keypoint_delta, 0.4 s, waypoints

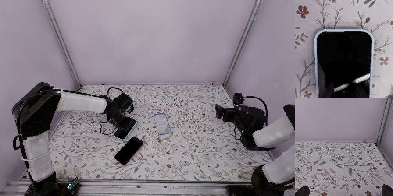R 408 519 543, -6 12 99, 100 1 6, 94. L -133 625 495, 15 95 29, 90 -1 -44, 31. Camera 651, -1 65 76, 100 2 0

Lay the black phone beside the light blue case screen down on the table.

R500500500 L500490500494502499501502495
